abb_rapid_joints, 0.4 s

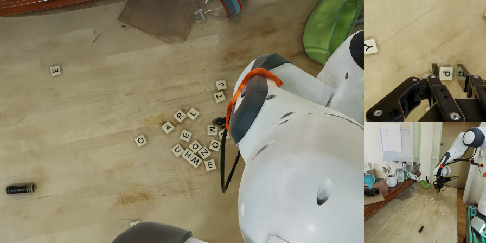R joints -13 16 -22 -134 10 148 -14, 416 -300 27, -2 0 -100, 48 88 -1, 31. Camera 219 -35 893, 28 -4 -96, -13 -99 0
MoveAbsJ [-13.0,16.4,-21.7,-133.5,9.7,147.8,-14.2], vmax, fine, tool0;
g_MoveTo 30.6;

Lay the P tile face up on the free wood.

MoveAbsJ [-14.2,16.7,-20.8,-133.0,10.9,148.3,-15.4], vmax, fine, tool0;
g_MoveTo 31.0;
